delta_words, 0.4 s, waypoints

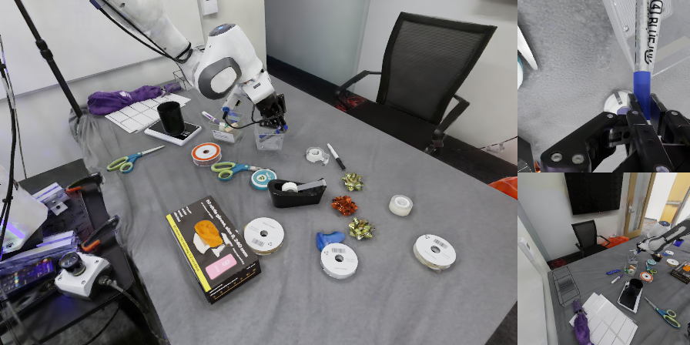R 50 499 760, 43 90 11, 43 -31 85, 15. Camera 612, -3 67 74, 100 5 0

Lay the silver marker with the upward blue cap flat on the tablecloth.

R right 16 up 71 near 17 tipaway 6 cw 7 tipleft 20 close 15
